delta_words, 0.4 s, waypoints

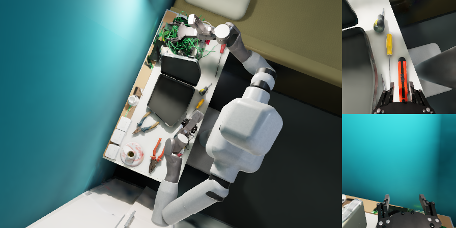R -3 1145 548, -95 28 17, 17 -3 98, 70. L 117 1348 114, 36 83 43, 78 -1 -63, 35. Camera 1397, 0 99 12, 100 0 0

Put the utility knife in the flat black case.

R close 1 L right 8 down 35 away 1 tipaway 1 ccw 1 close 35
